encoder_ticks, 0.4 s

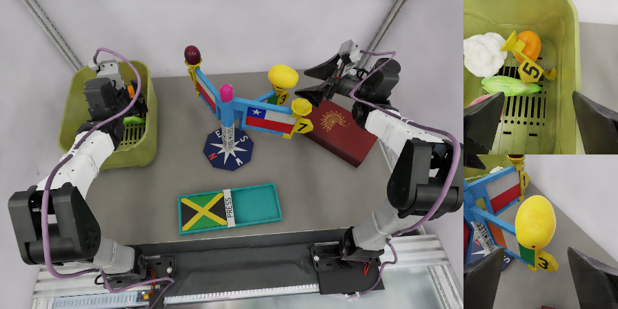R joints -9 102 68 35 -69 0, 468 -216 267, 49 87 1, 87 -49 0, 83. L joints 1 93 67 3 -6 -2, 492 333 203, 90 12 -41, 12 -99 -2, 88. Camera -33 32 816, 45 -3 -89, -7 -100 -1
1950,3205,2827,2445,1259,2052,83,2060,3110,2810,2078,1985,2030,88

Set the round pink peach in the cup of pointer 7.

1950,3205,2827,2445,1259,2052,83,2110,3101,2809,1988,1889,2016,89
